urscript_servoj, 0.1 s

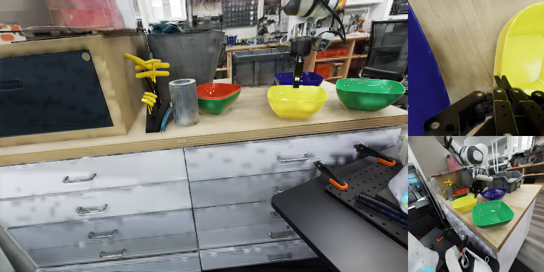R joints -18 11 5 -121 11 113 -65, 480 -70 86, -25 26 -93, -65 67 36, 3. Camera -102 584 311, 82 -33 -47, -41 -91 -8
servoj([-0.3213, 0.1872, 0.0854, -2.1075, 0.1990, 1.9741, -1.1339])
rq_move(247)

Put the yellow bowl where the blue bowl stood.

servoj([-0.3389, 0.1420, 0.0757, -2.1037, 0.2317, 1.9424, -1.0537])
rq_move(254)
